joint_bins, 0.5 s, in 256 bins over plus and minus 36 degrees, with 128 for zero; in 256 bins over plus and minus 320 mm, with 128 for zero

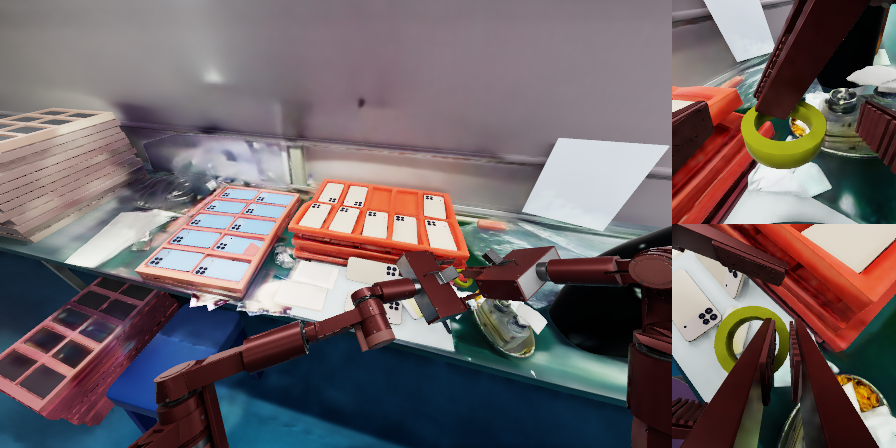R joints 146 -62 -82 -109 52 104 -18, 592 -343 167, 56 37 -74, 55 -84 0, 8. L joints 18 108 -18 -65 -31 23 0, 581 -321 158, 34 -90 -26, -93 -30 -20, 92. Base. Camera 219 0 646, 77 0 -64, 0 -100 0

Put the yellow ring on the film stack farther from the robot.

128 128 128 128 128 128 128 3 127 130 128 130 128 128 128 107 128 128 128
